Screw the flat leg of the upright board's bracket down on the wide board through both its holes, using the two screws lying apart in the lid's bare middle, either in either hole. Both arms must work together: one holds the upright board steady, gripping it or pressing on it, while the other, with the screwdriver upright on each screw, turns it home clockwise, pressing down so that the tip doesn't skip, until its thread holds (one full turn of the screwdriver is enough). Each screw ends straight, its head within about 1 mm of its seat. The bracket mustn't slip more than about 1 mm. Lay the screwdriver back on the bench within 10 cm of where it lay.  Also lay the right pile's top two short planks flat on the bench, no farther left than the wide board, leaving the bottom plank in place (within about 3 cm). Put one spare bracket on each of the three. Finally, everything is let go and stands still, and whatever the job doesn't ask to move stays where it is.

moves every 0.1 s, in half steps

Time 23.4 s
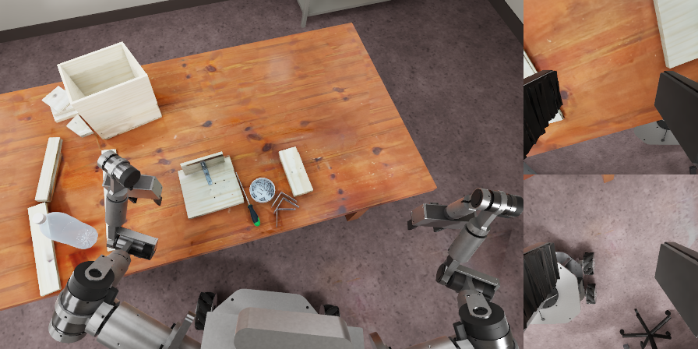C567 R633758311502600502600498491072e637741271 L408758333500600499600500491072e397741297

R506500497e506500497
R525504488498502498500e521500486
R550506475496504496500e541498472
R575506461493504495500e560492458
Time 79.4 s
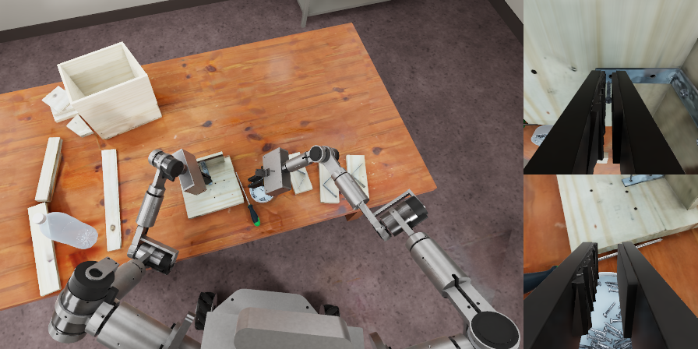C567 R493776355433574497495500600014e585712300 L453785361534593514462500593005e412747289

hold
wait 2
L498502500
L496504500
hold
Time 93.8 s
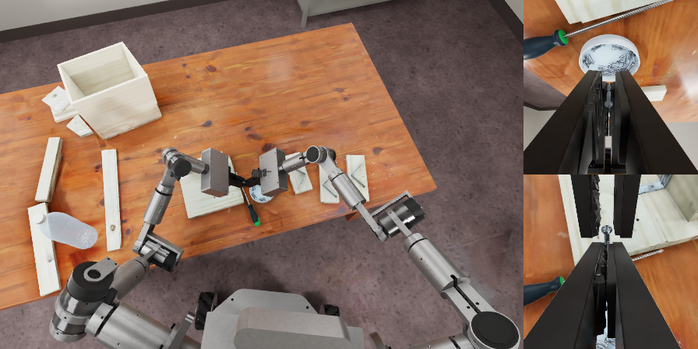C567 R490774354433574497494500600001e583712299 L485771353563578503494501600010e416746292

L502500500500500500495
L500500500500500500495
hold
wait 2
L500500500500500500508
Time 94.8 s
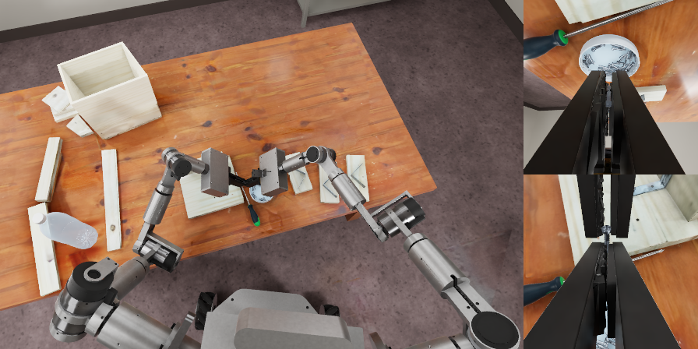C567 R490774354433574496494500600006e583712299 L485771353563578503494501600005e416746292

R500500500500500500513
hold
hold
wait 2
L496488500
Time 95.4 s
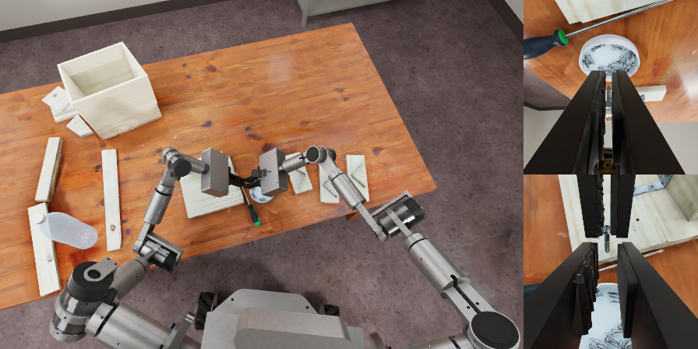C567 R490774354433574496494500600014e583712299 L485771353563578503494501600005e416745293

L490474501
L469484509499494506500
L452496519497488512500
L434510528496484517500
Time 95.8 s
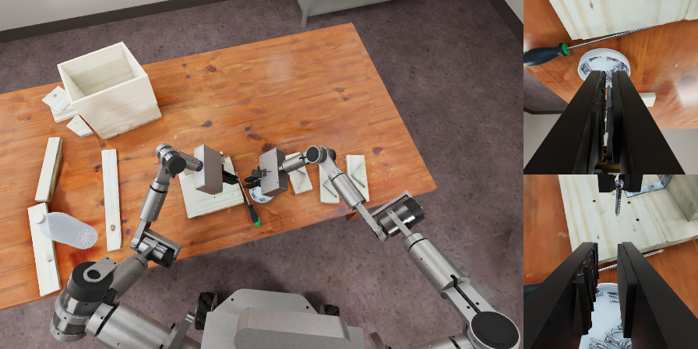C567 R490774354433574496494500600014e583712299 L477769356558582505488503599005e413744295

L421520534496480518500
L415522534496478518500
L417520536496478520500
L421522534498480518500
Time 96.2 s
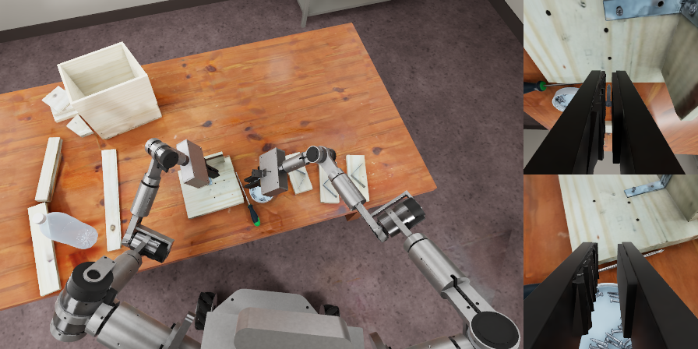C567 R490774354433574496494500600014e583712299 L459774363544589510472502596005e408742297

L424524529500480516500
L450522521499486512500
L469524513499492508500
L484524506e507508491
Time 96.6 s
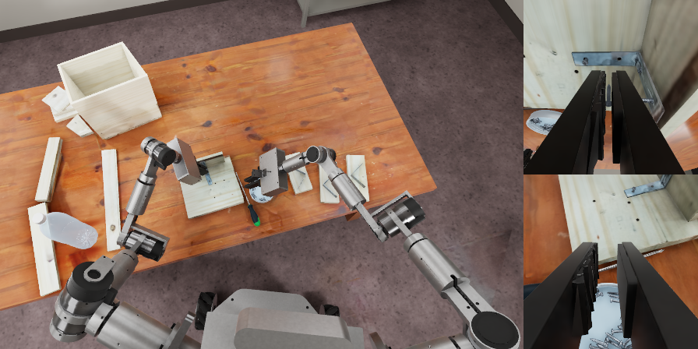C567 R490774354433574496494500600014e583712299 L449779368535593514463500593005e405742298

L496524500e513510487
L500514500
L500504498
hold
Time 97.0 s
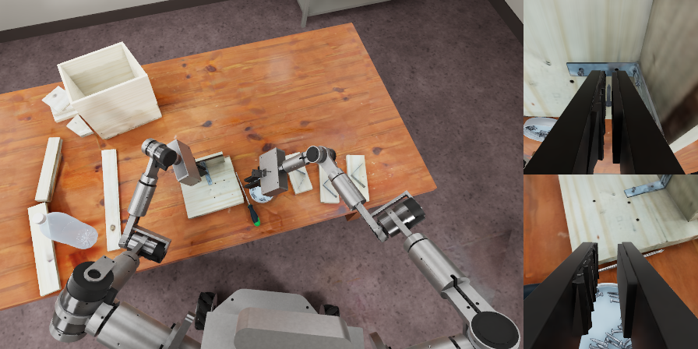C567 R490774354433574496494500600014e583712299 L448781368534593514462500593005e406743296

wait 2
L500508504
L501514506500498502500
L498514504
L499510506
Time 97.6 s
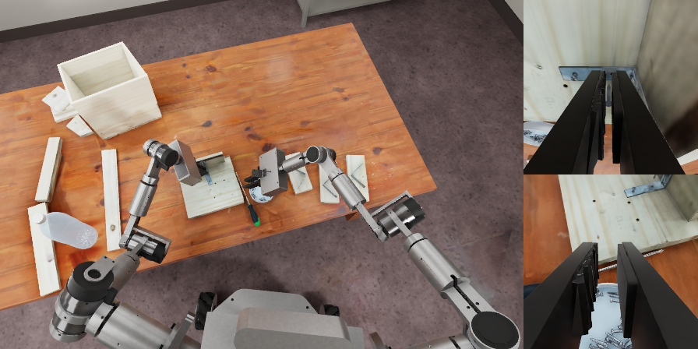C567 R490774354433574496494500600014e583712299 L448784369534593514462500592005e406743296

L499510506
L498508504
L498508502
L500508500
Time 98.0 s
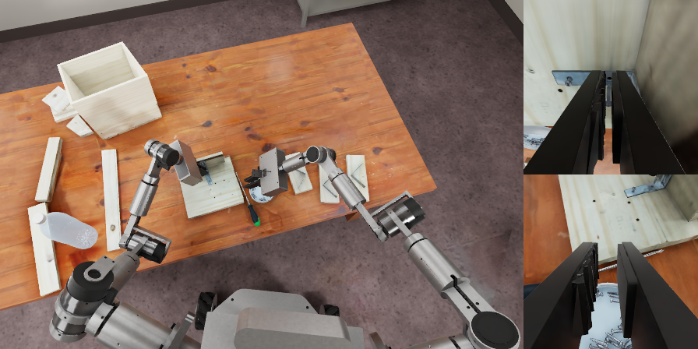C567 R490774354433574496494500600014e583712299 L448785370534593514462500592005e406743296

hold
hold
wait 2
L500504500500502500500
L498508498
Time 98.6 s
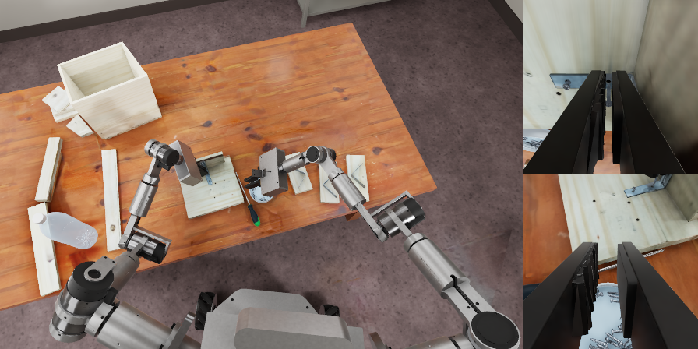C567 R490774354433574496494500600014e583712299 L448786370534593514462500593005e406743296

L500506498
hold
hold
hold
R500500500500500500516 L500502500
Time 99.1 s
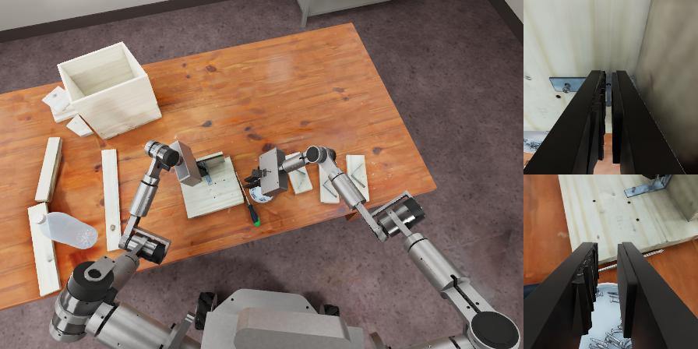C567 R490774354433574496494500600014e583712299 L448787370534593514462500593005e406743296

R500500500500500500516 L498504500
R503504490489516489500 L498502500500500500514
R504508478478534478500 L500502500500500500507
R504508476478538478500
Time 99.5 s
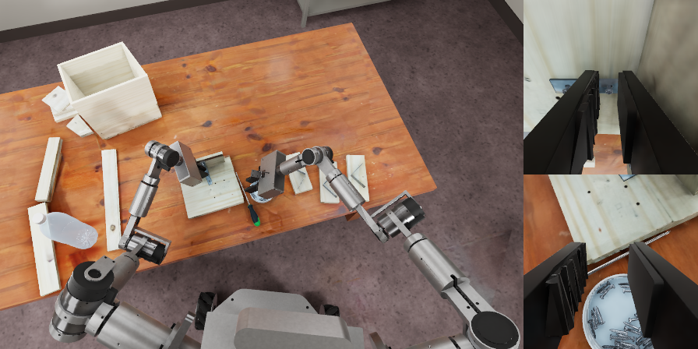C567 R491775352439579499509509599030e583712299 L448787369534593514462500593014e406743296

R504508476480538480500 L502500498
R506510475482540480500 L497492494
R503508474484540477500 L491484493
R503508474486540479500 L485476491
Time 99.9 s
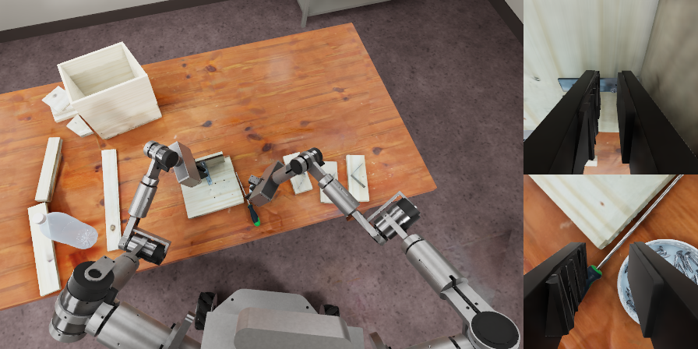C567 R493779345455589503546520586030e581713297 L447785368534593513463500593013e405743295

R504506476488542481500 L483470488
R502506476490544481500 L454482482495502513495
R504508476490544481500 L425494477492504523495
R501506474492544483500 L418498480492504525495
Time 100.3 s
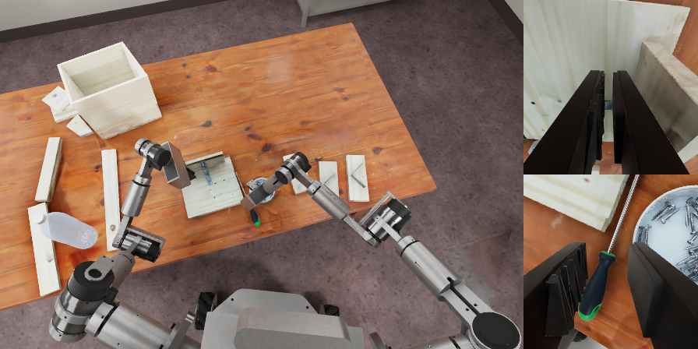C567 R494781339471596508576518563030e575711295 L435782364524597509464500593003e401742297

R502506476496546482500 L422500485492504523495
R502508478497538486500 L432508501492504521500
R500510482499530490500 L439514514494504521500
R499518490499516494500 L452520523494504519500
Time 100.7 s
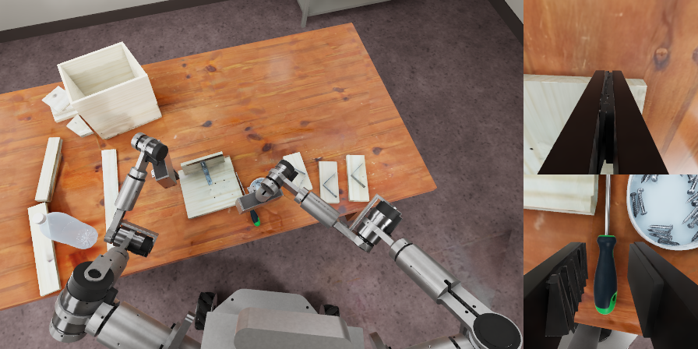C567 R494784335484598511591510540030e569709292 L421785364508600502468500595000e396738300

R497524494 L461522530494504517508
R500514498 L474524523497502510500
Re503490508 L487526515499500506500
Re503488508 L495526509
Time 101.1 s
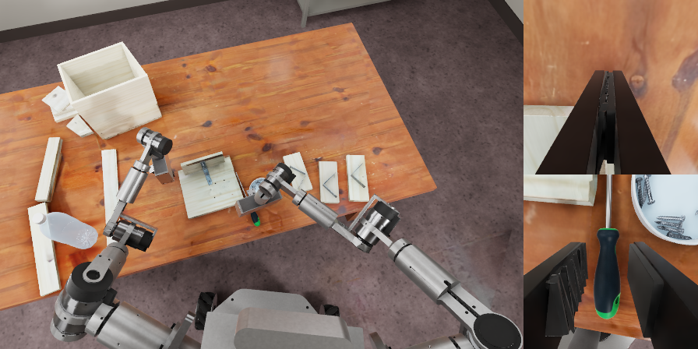C567 R494786334485598511591510540030e568709292 L415790368500600500469500595000e396736304

L500524504
L502516502
L500508500
L502504500
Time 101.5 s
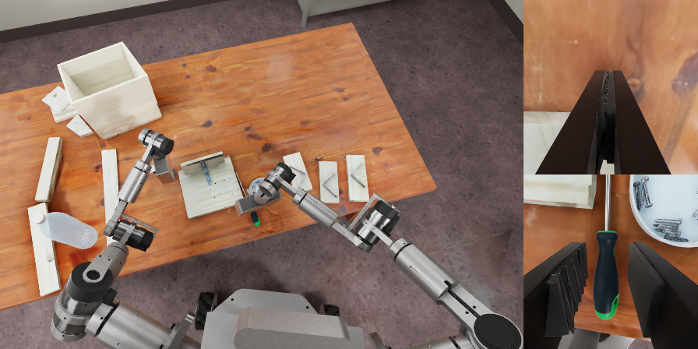C567 R495786334485598511591509540030e569708292 L415792370500600500469500595000e396736304

L502502500
L500500500
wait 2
R498508500500504500500
R496516500
R496520500500502500500
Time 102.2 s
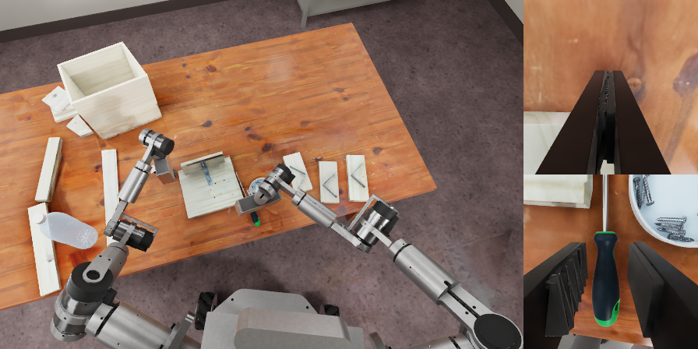C567 R494788335485598512592509538030e568708292 L415793369500600500469500595000e397736304

R496524500
R496522500
R496520502
R498514502
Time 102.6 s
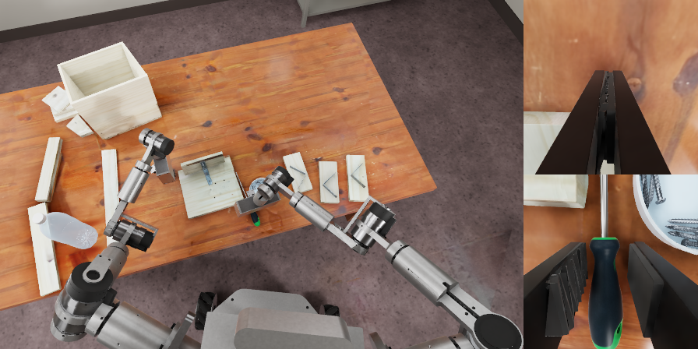C567 R494793335485598512592509537030e565707290 L415793369500600500469500595000e397736304

R500510500
R498506500500502500470
R498500498500502498470
R500500500500500498482
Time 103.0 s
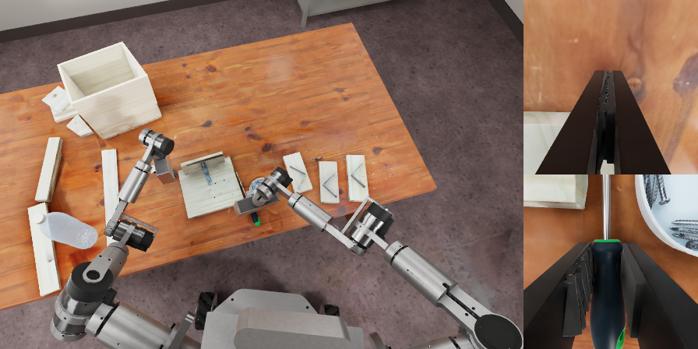C567 R493794336486598512593509537019e564706290 L415793369500600500469500595000e397736304

R500500500500498500482
R500500500500500500482
hold
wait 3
R500462500 L504500504
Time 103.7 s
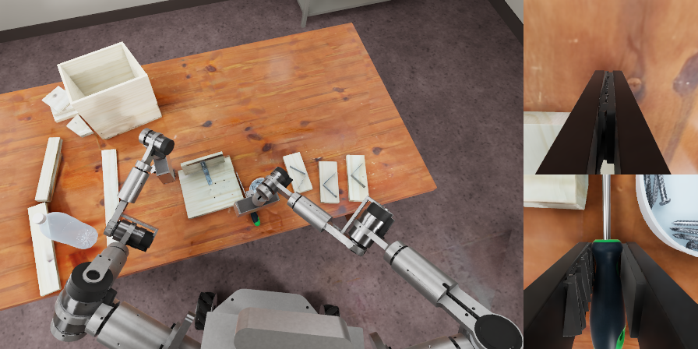C567 R493794336486598512593509537019e563706289 L415793369500600500469500595000e397736304

R500424500 L509502507
R499424506497514506490 L509502507
R495434511493528513490 L509500507
R495450515486548517490 L509500507
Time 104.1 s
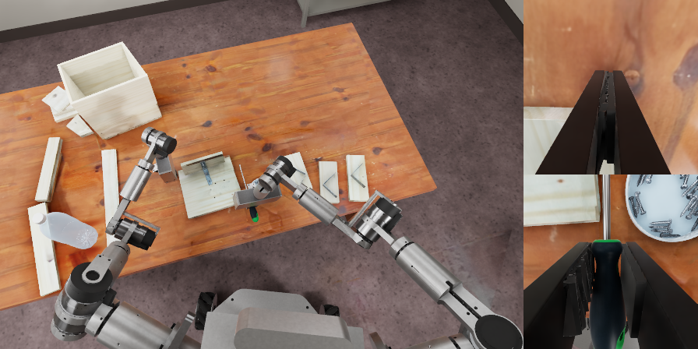C567 R493778336482598510597516520019e568705294 L417793371500600500469500595000e398735305

R494460517480562524490 L509500505
R494464519476566524490 L508500503
R492464519474568523490 L508500503
R492468519470566521490 L506500501
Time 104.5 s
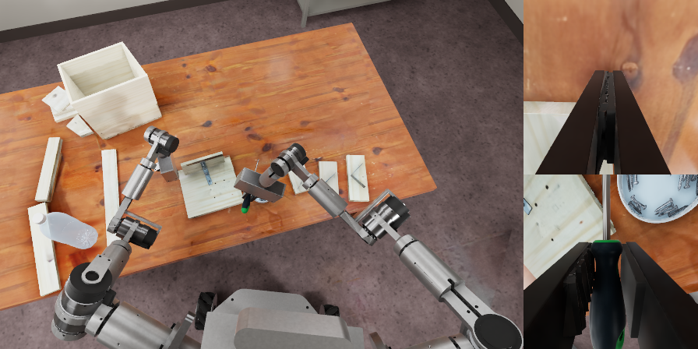C567 R490768341468595505589531466019e572706296 L418793372499600500469500595000e399734306

R492468517468564523490 L506500501
R492464517466564521490 L508500503
R494466517464564518490 L510500503
R492466517462562518490 L508500501
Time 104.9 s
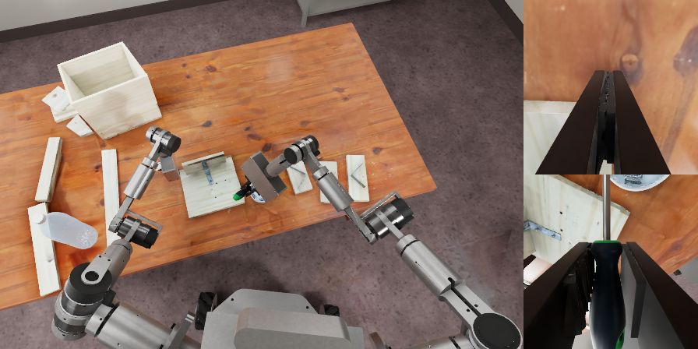C567 R489762344455589498554526420019e574707297 L420793372499600500469500595000e400734306

R492466519460562518490e509490511 L508500501
R494470517461554514490e507486511 L508500501
R495474515465544511490 L508500501
R495480511475530508490 L506500501
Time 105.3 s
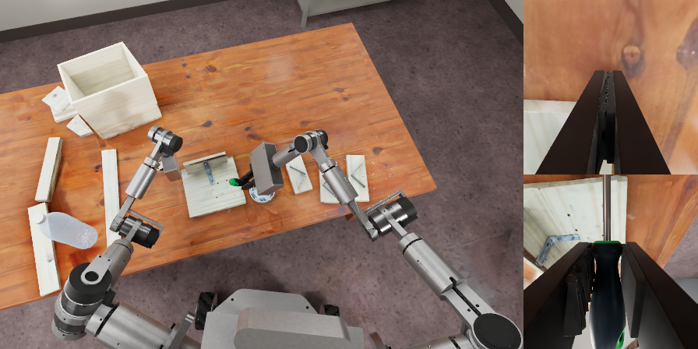C567 R488756347445583493518504402019e575705299 L421793372499600500469500595000e401734307

R497488506486518503490
R500496502494510503490
hold
hold
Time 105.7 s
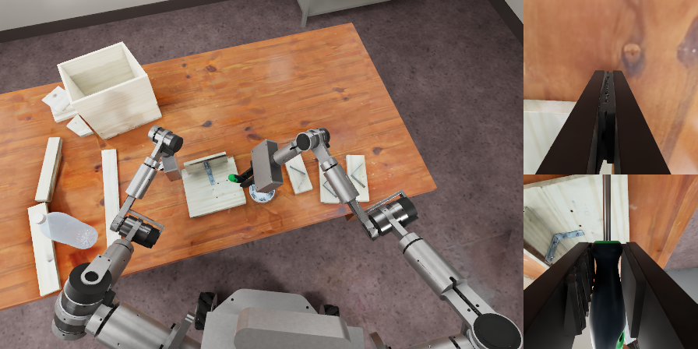C567 R487754348443582494512501401019e575705299 L421793372499600500469500595000e401734307

hold
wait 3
L502500500
L504500500
L504500500
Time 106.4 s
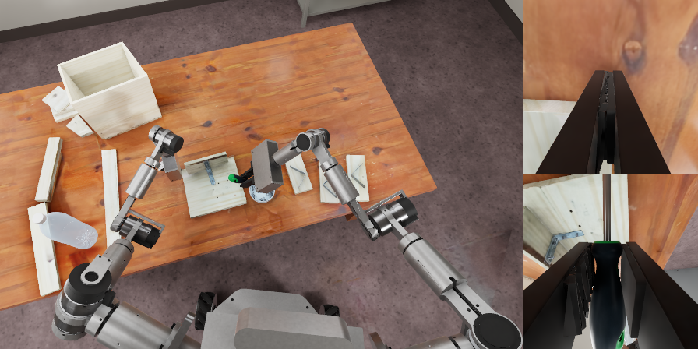C567 R487754348443582494512500401019e575705299 L422793372499600500469500595000e402734307

L504500500
L504500500
L506500499
L504500500
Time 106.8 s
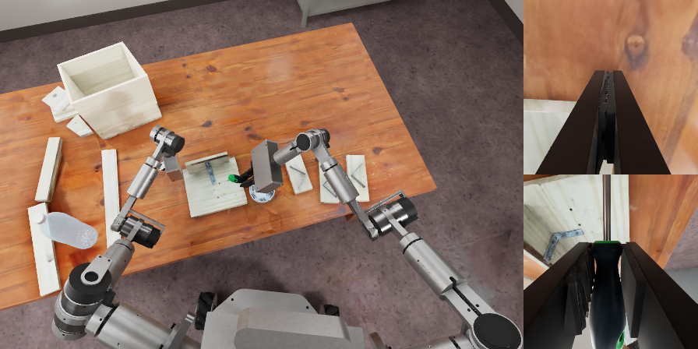C567 R487754348443582494512500401019e575705299 L422793372499600500469500595000e402734307

hold
hold
hold
L491490495500506498540
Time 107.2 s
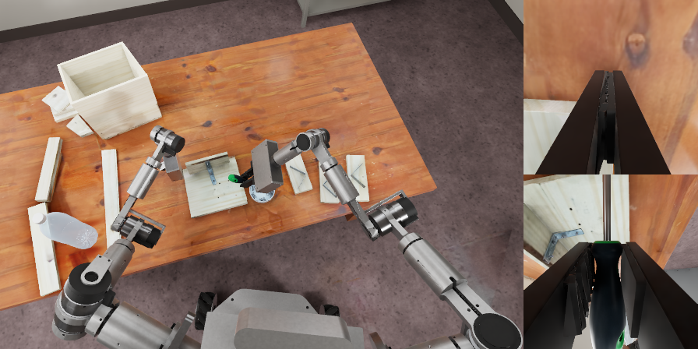C567 R487754348443582494512500401019e575705299 L423793372500600500470500595013e401734307

L485482491500512496540
L492450483503542488526
L499422470506570481510
L515408470514582477500
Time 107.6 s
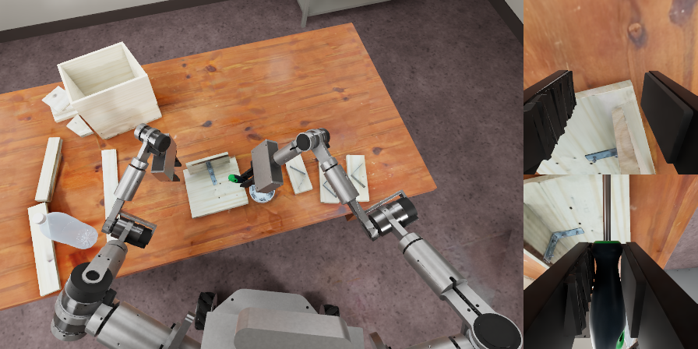C567 R487754348443582494512500401019e575705299 L424780367512599501510498600051e395733306

L529404467518588476500
L543398468524590476500
L553398467528592475500
L553400467534592477500
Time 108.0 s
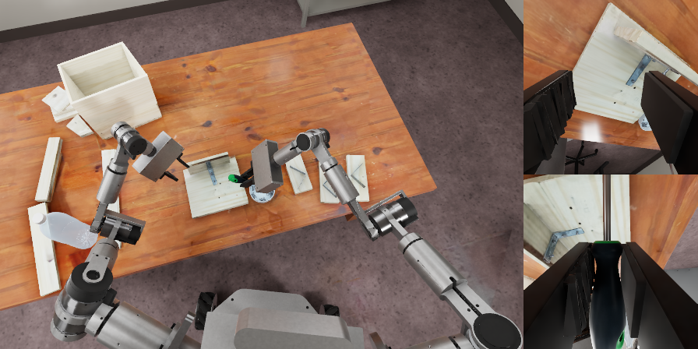C567 R487754348443582494512500401019e575705299 L434759359532595503570474567051e388731306

L555398465538592476500e499490512
L553398465544588476500e505490514
L555398469548586475500
L555400465552584479500
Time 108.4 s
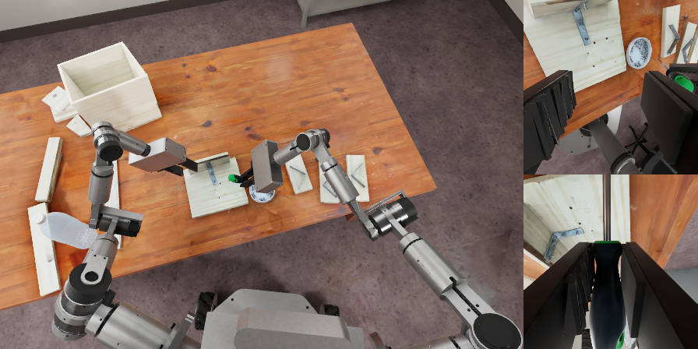C567 R487754348443582494512500401019e575705299 L446736351552585505585448495051e388728309

L555398465558582478500
L552422473561578484500
L546444479563572488500
L541480488562570494500
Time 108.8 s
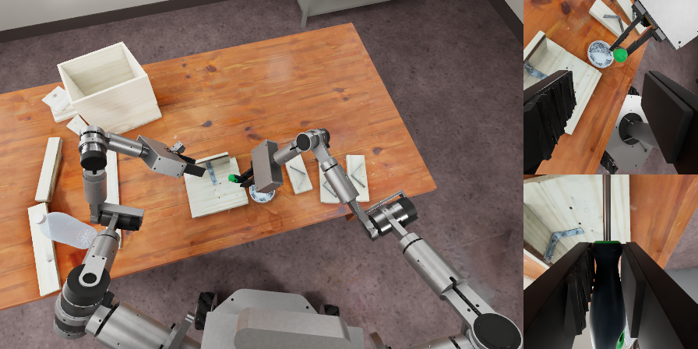C567 R487754348443582494512500401019e575705299 L456721346566575508555460427051e390726311

L540508496562570502500
L536528501553560505500
L534538503543550506500
L534542503528532503500
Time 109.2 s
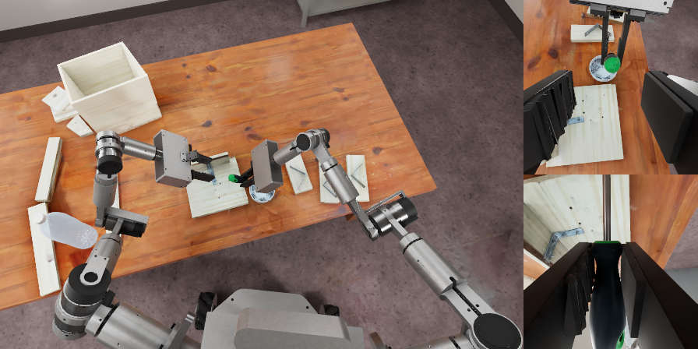C567 R487754348443582494512500401019e575705299 L465726346567573508517495402051e392729309

L534542503516518502500
L530538501506508501500
L528534501
L518524500
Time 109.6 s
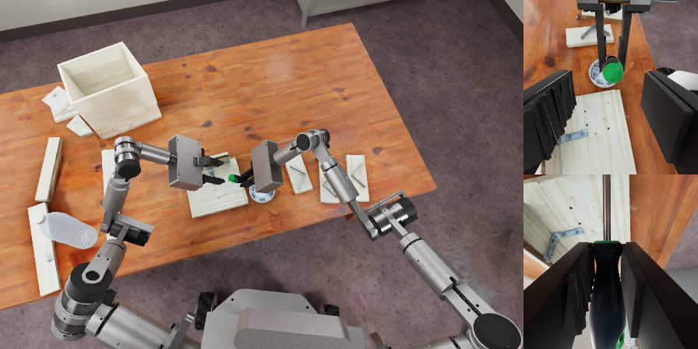C567 R487754348443582494512500401019e575705299 L471734347567573508512499401051e395733306

L510514499
L504506502e512506497
Le510504499
hold
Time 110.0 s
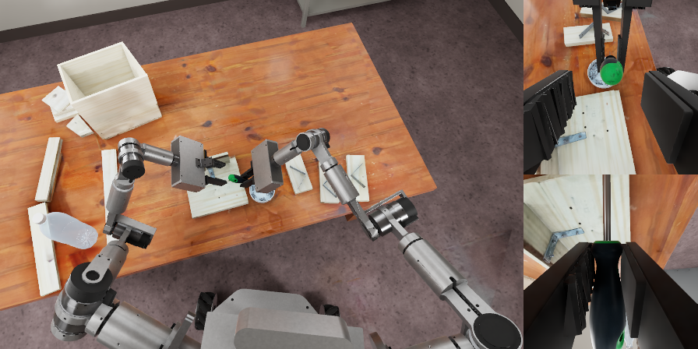C567 R487754348443582494512500401019e575705299 L472735347567574507512499401051e397735305

hold
hold
L518520498
L536538499500502502500
L536542499
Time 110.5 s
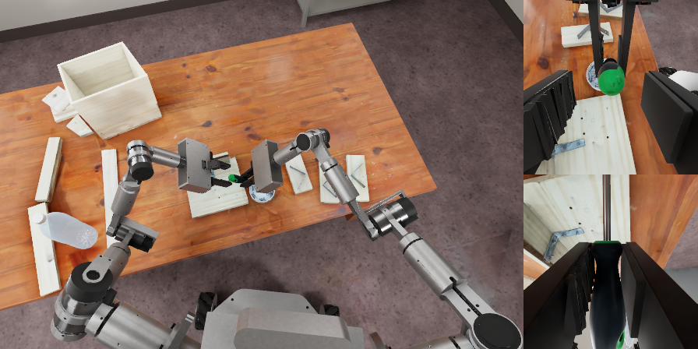C567 R487754348443582494512500401019e575705299 L476739347567574507511500401051e398736304

L534538501
L530536501
L530534501
L520524500
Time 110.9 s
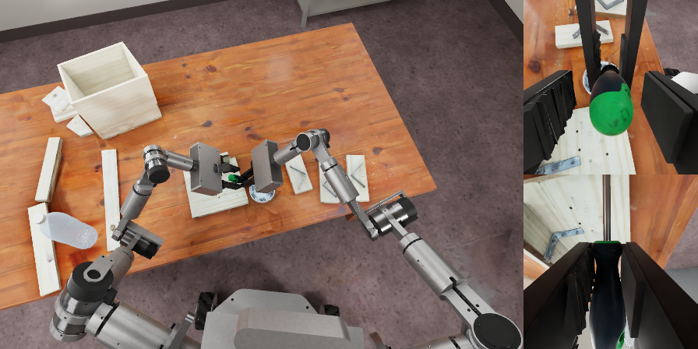C567 R487754348443582494512500401019e575705299 L484747347567574507511500401051e402739301

L512514499
L506508499500500500460
L500502500500500500460
L500500498498500500475
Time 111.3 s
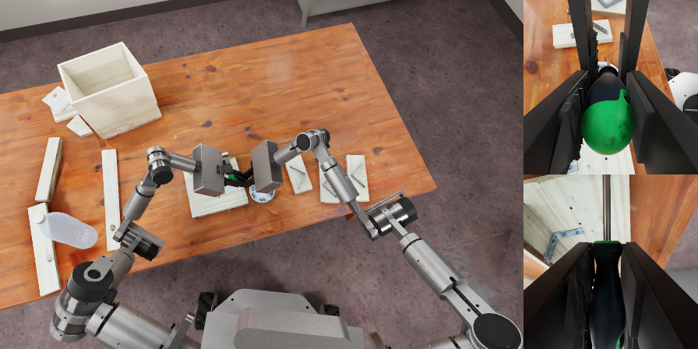C567 R487754348443582494511500401019e575705299 L485748347567574507511500401025e402740300

L500500500500500500476
L500500502500500500476
L500500500500500500476
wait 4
R498498500500498500518
R498498500500500500518
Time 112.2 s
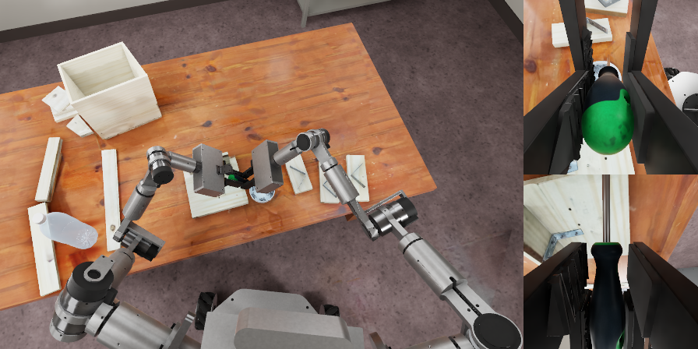C567 R487754348443582493511500401033e575705299 L485749347567574507511499401025e402740300

R500500500500500500507
hold
hold
hold
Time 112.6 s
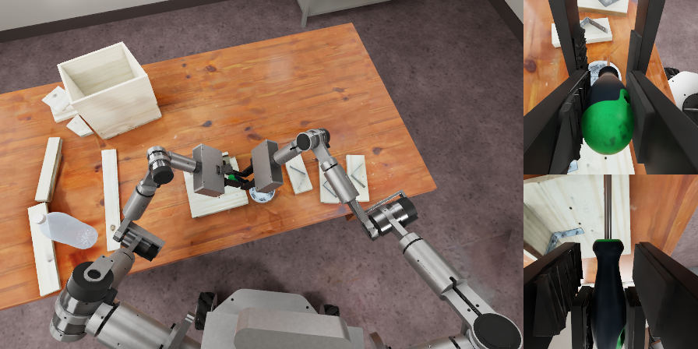C567 R487754348443582493511500401037e575705299 L485749347566574507511499401025e403740300

R502498500
R504496500
R514480503 L498500500496496502490
R524464504 L496498502494494503490
R521468512514490501500 L493494507486486505490
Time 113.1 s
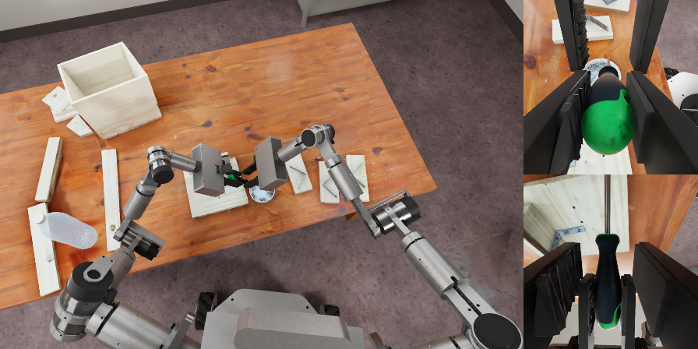C567 R490750348443582493512500401037e577705300 L484749347566575507513497401025e403739301

R514476519526478503500 L487490509479476508490
R501492526545460506463 L483486512473466511490
R491508535561448506463 L477484514467458515490
R489514535565446504490 L474480519464448518490
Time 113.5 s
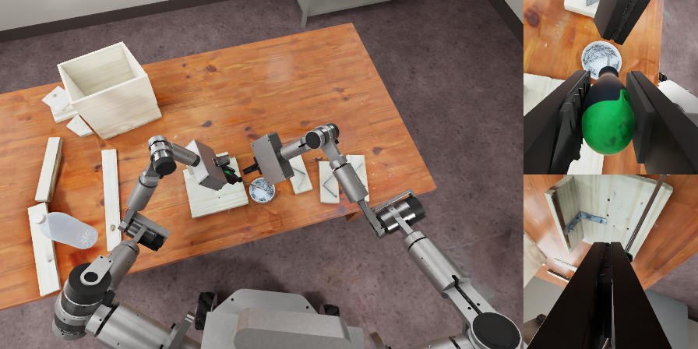C567 R490747355439579506543539419000e581708300 L479746350554584505545476414025e408734307

R489516535566448502500 L470478521462438520490
R487516535568448497500 L470476521464434522490
R487516533568450493500 L470474521466434521490
R483514532567450491500 L470474521470432521490
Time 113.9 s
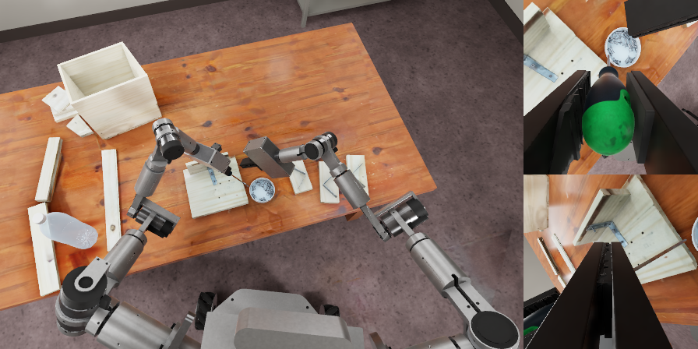C567 R486750364435573522567569473000e585713299 L472742355537593504585468457025e416726315

R483516532569450489500 L470476523472430521490
R481512534571454485500 L470476521476430522490
R483516532571456483500 L468476521478428524490
R481514530571456481500 L468476521482428524490
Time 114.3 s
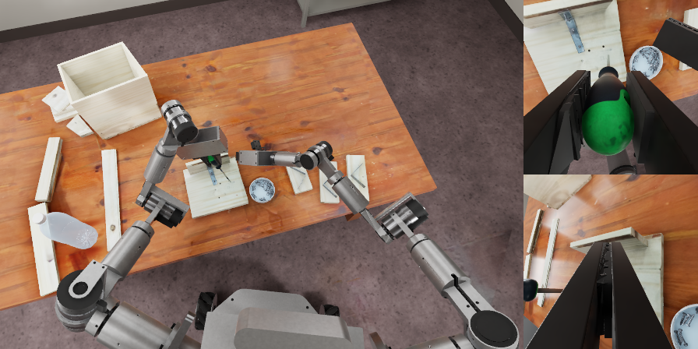C567 R482752372432563537573557537000e587715298 L464737359518598502597482516025e424717321

R479514530570458479500 L470476521486428523490
R479512530572460475500 L472480519492430521490
R479514528572464473500 L475484516496436520490
R476516526562470476500 L485500510497464512490
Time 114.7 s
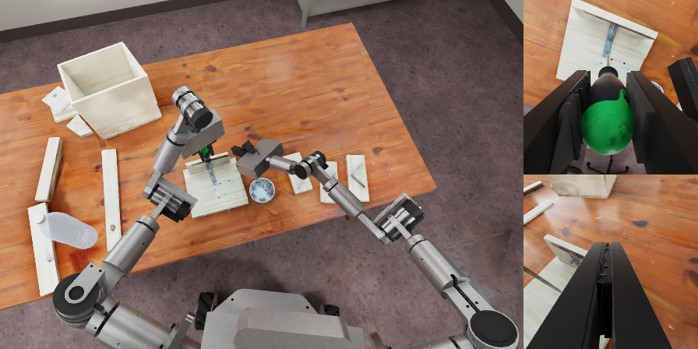C567 R478756379431553549563511577000e586716297 L458734363502600500579499561025e430710323

R476522524554474477500 L496514504498488504490
R474530519535484485500 L498512502
R469528515517492492500 L498504500
R473536509506496495500
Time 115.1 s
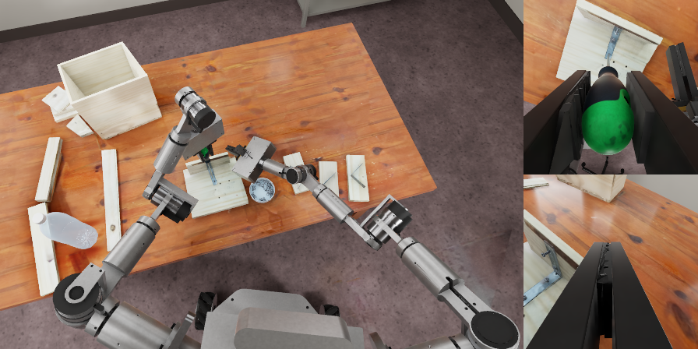C567 R473762383430548553553484583000e578714294 L458735363500600499577500564025e430710323

R475530506
R482522504
R488512501496504502500
R492500499
